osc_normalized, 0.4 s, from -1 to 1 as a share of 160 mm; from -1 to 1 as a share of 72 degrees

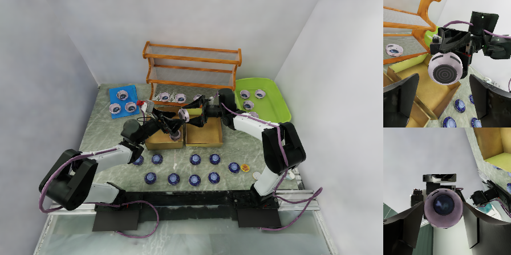R 334 6 221, 19 95 -24, -48 -12 -87, 64. L 310 48 234, 62 -77 16, -73 -49 47, 87. Camera -129 6 854, 53 -3 -85, -2 -100 2

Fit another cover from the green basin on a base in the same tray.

[0.000, 0.000, 0.000, 0.000, 0.000, 0.000, -0.15, 0.002, -0.002, -0.005, 0.000, 0.000, 0.000, -0.99]
